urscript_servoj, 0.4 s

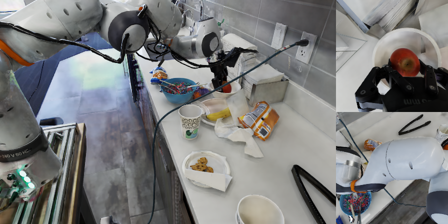R joints 19 68 11 -57 -31 137 -95, 765 338 39, 32 -6 -95, -65 -74 -17, 68. Camera 299 -532 564, 17 81 -56, 97 -23 -3
servoj([0.3396, 1.1800, 0.1967, -0.9988, -0.5459, 2.3914, -1.6503])
rq_move(60)

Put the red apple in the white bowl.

servoj([0.3433, 1.1840, 0.1906, -0.9917, -0.5446, 2.3882, -1.6444])
rq_move(178)
